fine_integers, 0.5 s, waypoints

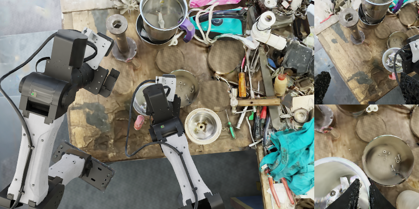R 332 114 157, 49 24 -84, 44 -90 0, 14. L 277 278 405, 48 0 -88, 2 -100 1, 94. Camera 175 55 1188, 12 6 -99, 50 -86 1
33195,11386,15732,-28175,-6549,-8300,1414,27656,27757,40461,30446,287,7706,9400

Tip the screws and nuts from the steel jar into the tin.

37044,9860,19637,-26732,-13333,-5489,0,27652,27744,40476,30441,272,7713,9400
